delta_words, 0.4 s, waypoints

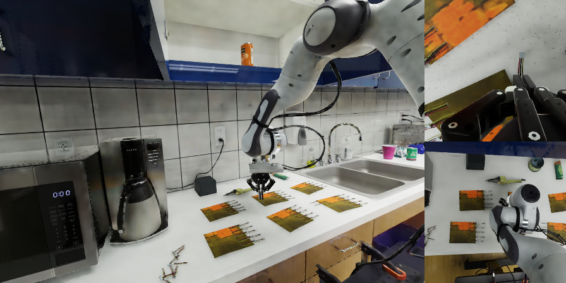R 209 373 763, -1 100 0, -99 0 10, 5. Camera 424, -1 13 99, 100 5 0

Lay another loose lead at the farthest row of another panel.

R right 125 down 4 away 108 cw 30 close 5
